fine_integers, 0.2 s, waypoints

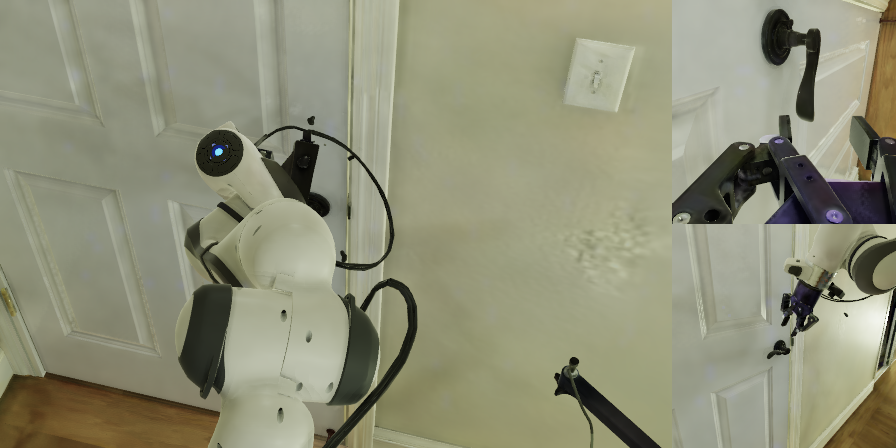R 741 122 201, 50 -2 -87, -87 4 -50, 48. Camera -355 -215 1538, 62 12 -77, 19 -98 0
74061,12204,20072,-18906,19695,-5256,4759

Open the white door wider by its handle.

74283,12265,19819,-18888,19705,-5238,4792
